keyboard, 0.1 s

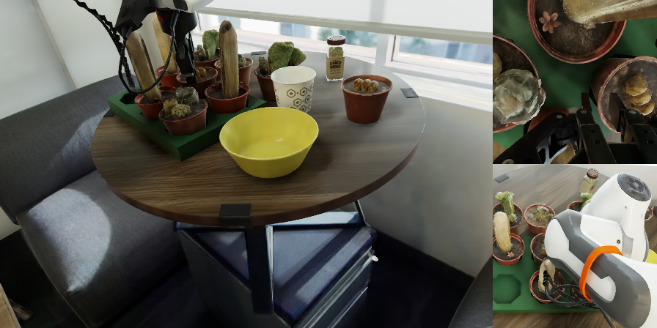R -156 276 730, -3 98 21, -8 -21 97, 25. Camera 379, -7 59 80, 99 11 0

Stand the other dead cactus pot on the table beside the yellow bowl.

> f2 w1
